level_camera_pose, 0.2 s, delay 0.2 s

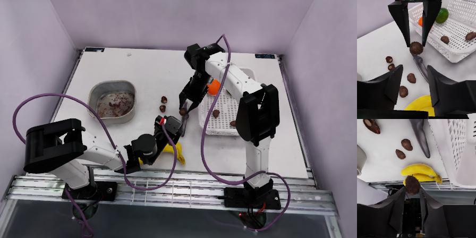R 20 674 461, -27 96 -6, 84 20 -50, 28. L -19 684 405, 53 3 85, 82 21 -52, 50. Camera 821, -1 85 52, 100 1 0
R505669365473596494584520450028 L495671351553503585582521448050

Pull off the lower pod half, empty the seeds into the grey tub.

R503670364473596491583519447025 L495672353553503585582522448051
